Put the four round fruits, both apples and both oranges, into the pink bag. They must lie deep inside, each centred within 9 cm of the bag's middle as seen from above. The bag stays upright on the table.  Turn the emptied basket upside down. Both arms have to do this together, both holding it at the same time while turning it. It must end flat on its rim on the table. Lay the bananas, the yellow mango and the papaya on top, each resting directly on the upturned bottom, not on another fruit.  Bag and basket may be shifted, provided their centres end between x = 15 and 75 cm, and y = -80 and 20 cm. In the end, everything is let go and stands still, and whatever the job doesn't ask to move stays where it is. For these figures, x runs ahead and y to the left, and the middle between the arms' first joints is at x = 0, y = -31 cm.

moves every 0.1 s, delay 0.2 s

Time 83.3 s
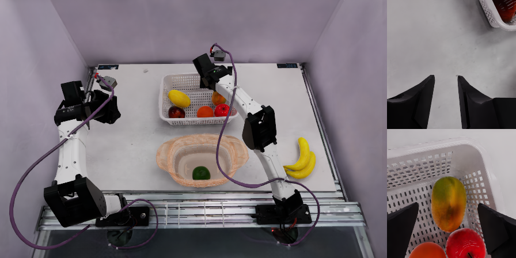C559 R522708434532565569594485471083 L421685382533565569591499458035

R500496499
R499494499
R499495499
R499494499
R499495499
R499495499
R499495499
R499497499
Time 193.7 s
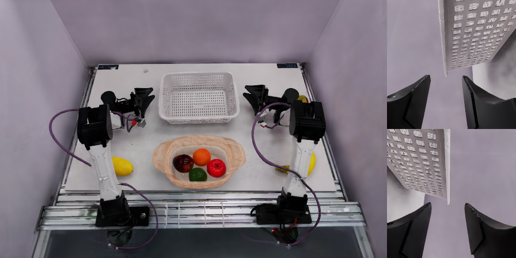C559 R550711424403498525502400501047 L449712425597500524500600498047

hold
hold
hold
L500502500
L500502500
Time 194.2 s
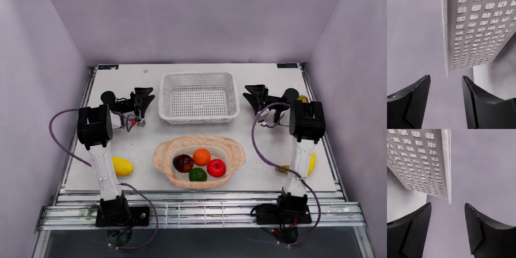C559 R550711424403498525503400504047 L449712425597500523501600498047

L499503500
L499503500
L500503500
L500503500
L500502500
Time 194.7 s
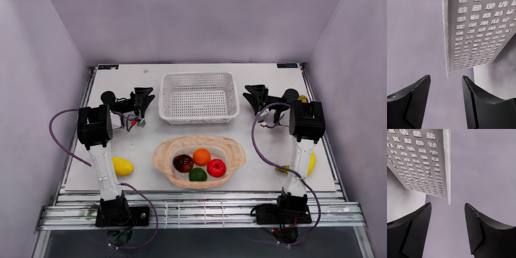C559 R550711424403498525503400503047 L449712425597500523501600498047

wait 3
R494501500 L506501500
R487501500 L513501500
R481501500 L519501500
R477501500 L520501500
R482500500 L513501501
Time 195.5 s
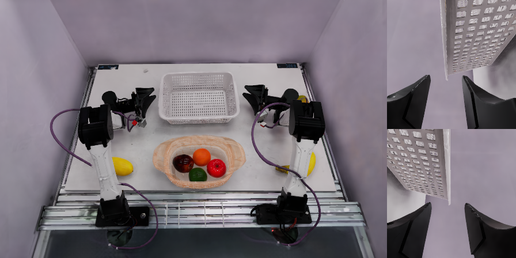C559 R549711424403498524503400502047 L451712424598500522501600498047

R486499500 L509501501
R490498500 L506500502500497500500
R491498499 L505500501500497500500
R490497498 L506499501
R490497498 L505499500
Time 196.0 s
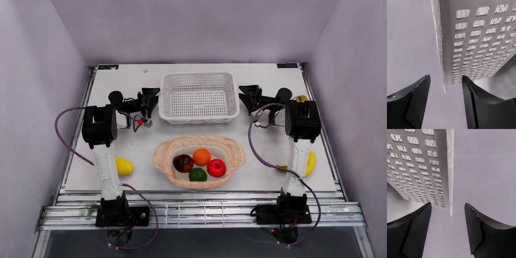C559 R543712424403498524503400503047 L457712424598500521501600497047

R493497497 L502498501
R495497497
R497496497499501500460 L499498501501498501460
R497496497499501500460 L499498500501498501460
R497496497499501500466 L499498500500498501466
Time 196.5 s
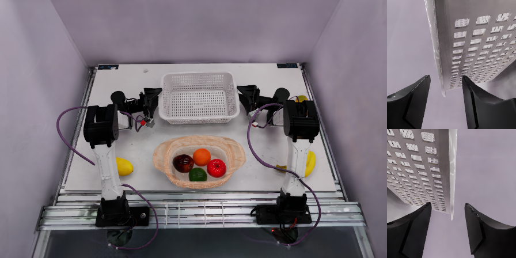C559 R541712425403498524503400503041 L459713424598500522501600497041

R497499496497501500493 L499501499497499500494
R497501497497501500500 L500503498496500500500
R497501497 L500503498
R497501498 L500502499
R497498498 L500499499
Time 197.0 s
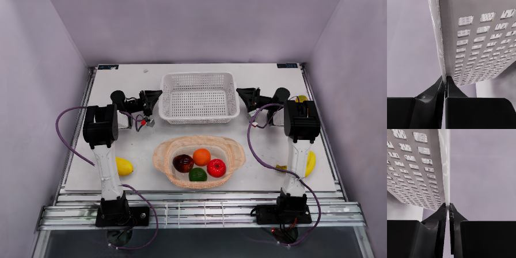C559 R541711424403498526503400502004 L459712425597500523500600499004

R497494498 L500495500
R497494499 L500494500
R498494499 L500495500
R498495499 L499496500
R498495499 L500496500
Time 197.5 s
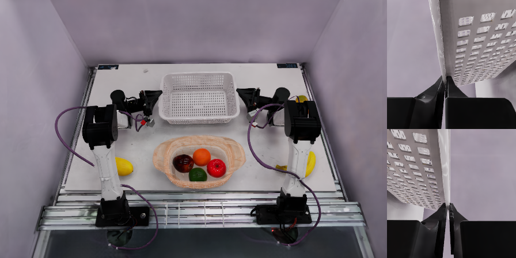C559 R541711424404498526502400503004 L459711425597501523500600499004

R497495499 L500496500
R498495499 L500496501
R498495499 L500497501
R498496499 L500497501
R498496499 L500497501
R498496499 L500497501
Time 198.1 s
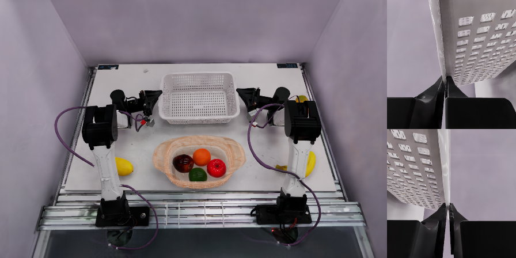C559 R541711424404499526502400503004 L459711425597501523500600498004

R498496499 L500497500
R498497499 L500498500
R498497499 L500498500
R499497500
R499497500
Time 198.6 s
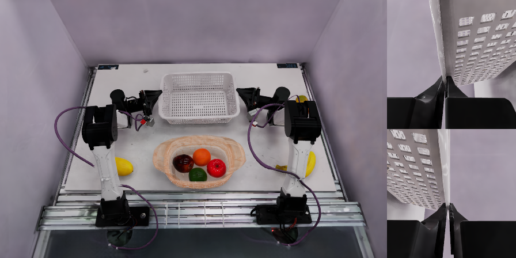C559 R541710424404499527503400505004 L459711425597501524500600496004

R499497500
R499497500
R499497500
R499497500
R499498500
R499497500
R499498500
R499498500
R500498500
R500498500
R500491500501499500497 L501492500
R500485500500499500497 L501486500500500500497
R500480500496499500497 L500481500496500499497
R500476500492499501497 L500476500492500498497
R500475499485499501497 L501475500485501498497
R500479499479498502497 L501477499480501498497
R501484499475498502497 L501481499475501498497
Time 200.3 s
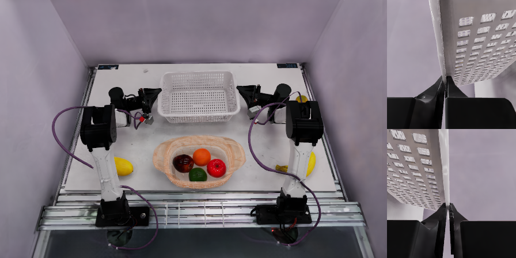C559 R540705424404499527504401509004 L458707425597501524501600491004

R501487498472498502497 L501483498473501497497
R501493496470498502497 L501488497470501497497
R501497494469498502497 L501491495469501498497
R501500493468499502497 L501493494469501498497
R502501491468499501497 L501494493469501499497
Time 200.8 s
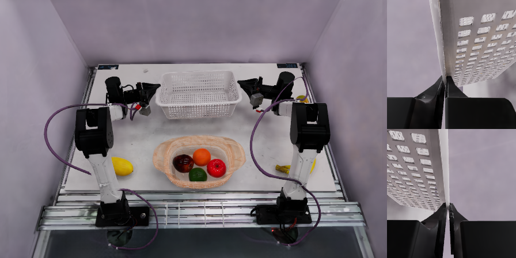C559 R540697424404503526506407535004 L458700424597505523504594465004

R502502490469499501497 L501497491469500499497
R502503489469499501497 L502499491469500499497
R502505488469500501497 L502501489470499499497
R502505488469500501497 L502502489470498500497
R503505488469501501497 L502502489470498500497
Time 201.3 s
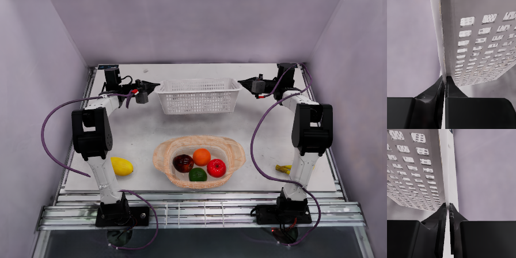C559 R540695423404511525508425565004 L458697423597511520505576435004

R503506488469502500497 L502502490470498500497
R504509488468503500497 L503505490469497501497
R504514488467504500497 L503510490467497501497
R505518489465505500497 L504514490466496501497
R506522491464505500497 L504518490465496500497
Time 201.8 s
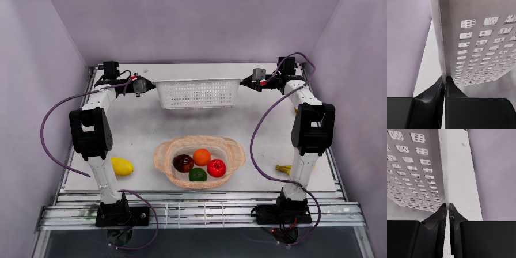C559 R540692420404517522510447584004 L458693420597517519507553416004

R506523493464506499497 L505519490464496500497
R507524493464506500497 L505518491464496500497
R507523492464507499497 L505517491465496500497
R507522493464507499497 L505515489465495500497
R507522494464508499497 L505515489465494499497
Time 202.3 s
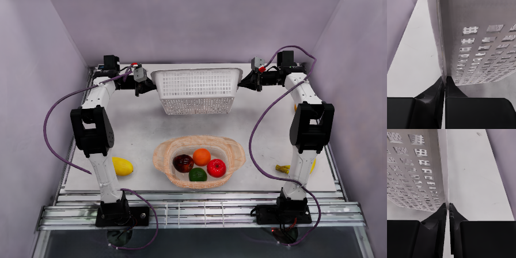C559 R539691418405525520514477596004 L458694419595525518512523403004

R507523494464508500497 L505514490465494499497
R507525494463509500497 L505516492465494499497
R507525495464509500497 L505517493465494499497
R507527495464509500497 L505518493465493498497
R507528495464509500497 L505519492466492498497
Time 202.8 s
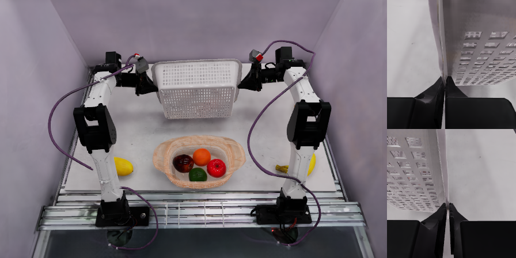C559 R539692416407532518522509597004 L458695417593532516520490403004

R507529495464510501497 L505520493466492498497
R507530495464510501497 L504520494467492498497
R506532495464510501497 L504521496467491498497
R506532495464510501497 L504523496467491497497
R506535495464511502497 L504525496467490498497
